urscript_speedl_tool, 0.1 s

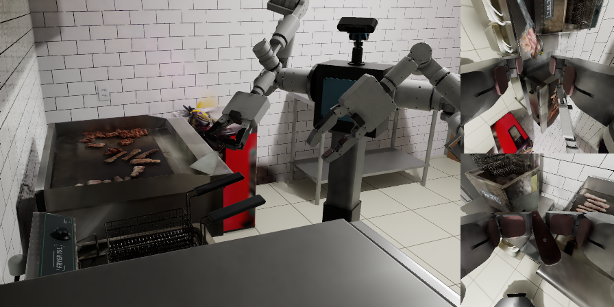R -51 538 1496, -52 59 -62, -76 0 65, 0. L 292 481 1347, -70 70 -13, -69 -71 -13, 72. Base. Camera 1069, 0 34 94, 100 0 0

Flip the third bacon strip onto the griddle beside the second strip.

speedl(in_tool([0.000, 0.000, 0.000, 0.00, 0.00, 0.00]), a=5) # right
rq_move(255) # right
speedl(in_tool([0.000, 0.000, 0.000, 0.00, 0.00, 0.00]), a=5) # left
rq_move(83) # left
set_base([-0.021, 0.047, 0.04])
